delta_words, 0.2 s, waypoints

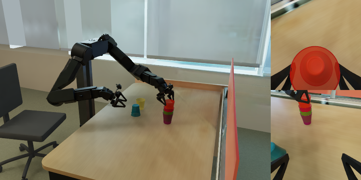R -75 663 1554, 88 47 -5, -5 0 -100, 99. L 241 681 1600, 40 75 -53, -80 1 -60, 75. Camera 843, 0 34 94, 100 0 0

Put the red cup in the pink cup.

R right 0 tipaway 0 open 1 L left 9 down 20 near 2 tipleft 1 open 23
